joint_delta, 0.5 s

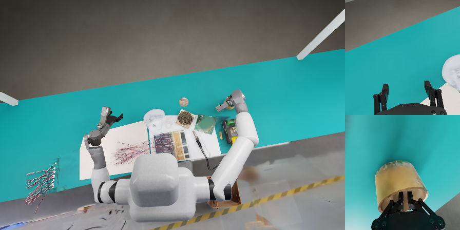R joints 79 40 -123 -34 -7 -20 33, 596 -505 48, 37 -17 -91, 83 51 24, 9. L joints 7 26 -19 -116 -10 56 -33, 469 337 170, 79 -21 -58, -26 -96 -1, 72. Camera 55 -49 1254, 34 0 -94, -3 -100 -1

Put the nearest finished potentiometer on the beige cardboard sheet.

R554554496392487537531499 L454555529532473549441459
